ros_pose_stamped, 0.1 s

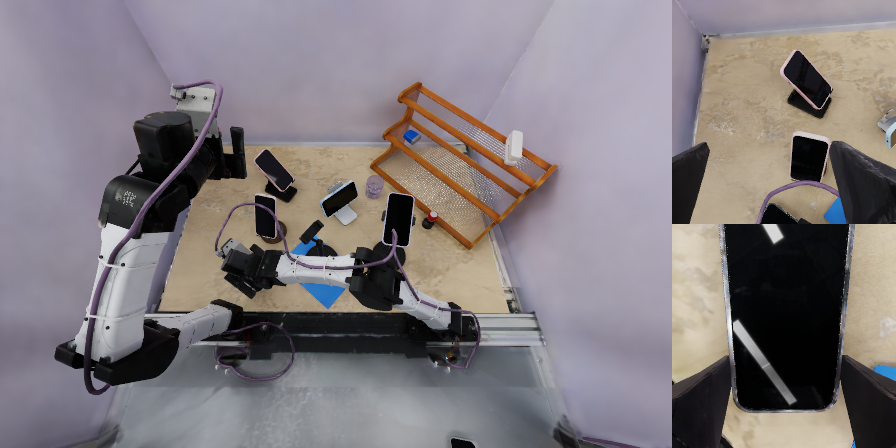R 150 258 38, 34 47 -81, 83 -56 2, 76. L 302 264 421, 92 5 -39, 0 -99 -12, 88. Camera -108 12 855, 48 0 -88, 0 -100 1
right_pose: {position: {x: 0.1504, y: 0.2577, z: 0.0381}, orientation: {x: -0.840, y: -0.449, z: -0.273, w: 0.136}}
right_gripper: {position: 0.0757}
left_pose: {position: {x: 0.3022, y: 0.2642, z: 0.4214}, orientation: {x: -0.834, y: 0.030, z: -0.548, w: 0.050}}
left_gripper: {position: 0.0882}

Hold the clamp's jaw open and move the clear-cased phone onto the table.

right_pose: {position: {x: 0.1573, y: 0.2474, z: 0.0315}, orientation: {x: -0.846, y: -0.446, z: -0.266, w: 0.120}}
right_gripper: {position: 0.0349}
left_pose: {position: {x: 0.3023, y: 0.2642, z: 0.4216}, orientation: {x: -0.834, y: 0.030, z: -0.548, w: 0.050}}
left_gripper: {position: 0.0892}
